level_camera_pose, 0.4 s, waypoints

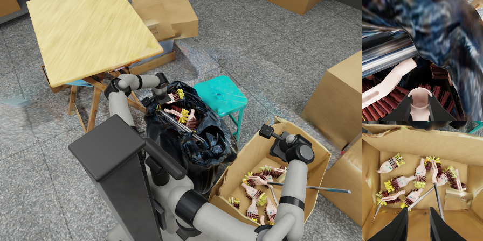R 361 896 521, -20 94 28, 57 -13 81, 20. L -109 1113 970, -4 96 28, -51 -26 82, 13. Camera 1695, 0 80 60, 100 0 0
R590724380480594528557487581020 L473778492496596528449474582013

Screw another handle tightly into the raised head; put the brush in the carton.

L472768488490595528416477549000
